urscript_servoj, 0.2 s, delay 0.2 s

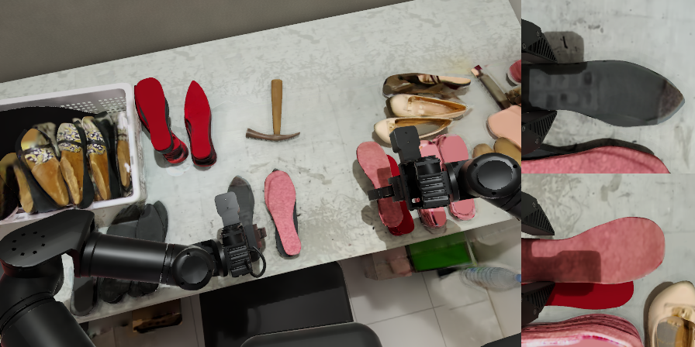R joints -67 -85 82 -124 -145 44 -63, 310 -327 111, 6 -2 -100, 1 -100 2, 58. L joints 98 139 59 -138 143 -23 74, 261 59 43, 9 -1 -100, 9 -100 2, 57. Camera 218 22 958, 23 -4 -97, -15 -99 0
servoj([-1.1701, -1.4878, 1.4295, -2.1582, -2.5275, 0.7710, -1.0991]) # right
rq_move(118) # right
servoj([1.7051, 2.4286, 1.0328, -2.4088, 2.4994, -0.4052, 1.2859]) # left
rq_move(119) # left

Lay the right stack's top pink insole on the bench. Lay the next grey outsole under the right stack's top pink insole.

servoj([-1.0107, -1.3248, 1.3011, -2.2164, -2.5934, 0.5906, -1.2675]) # right
rq_move(163) # right
servoj([1.7290, 2.4985, 0.9917, -2.3245, 2.5030, -0.4282, 1.2437]) # left
rq_move(82) # left
